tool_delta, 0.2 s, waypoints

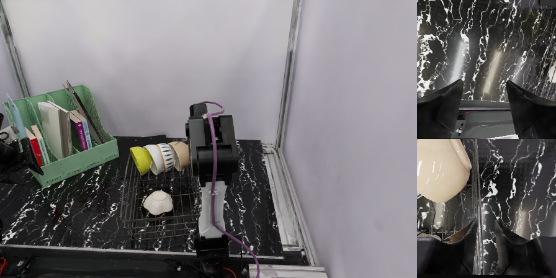R -31 589 918, -6 72 70, 99 -2 10, 27. L -557 561 779, 20 79 58, 87 -41 27, 64. Camera 732, 0 48 88, 100 0 0

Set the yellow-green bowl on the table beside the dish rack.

R493489494506493498510 L508496493477502494475
